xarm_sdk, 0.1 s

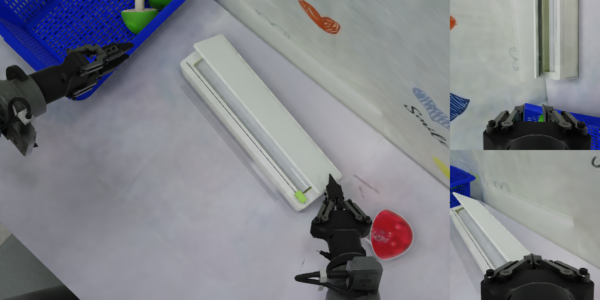R 550 -224 128, 58 56 -59, 70 -72 0, 0. L 469 160 188, 85 -16 -50, -49 8 -87, 31. Camera 352 -167 1074, 12 11 -99, 67 -74 0
right.set_servo_cartesian([550.2, -224.3, 128.2, -179.8, -53.6, 43.9])
right.set_gripper_position(0)
left.set_servo_cartesian([469.2, 159.6, 188.2, -119.7, -0.2, -100.3])
left.set_gripper_position(293)

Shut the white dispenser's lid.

right.set_servo_cartesian([523.0, -228.3, 133.1, -180.0, -53.9, 43.5])
left.set_servo_cartesian([469.3, 159.7, 188.2, -119.7, -0.2, -100.2])
left.set_gripper_position(289)
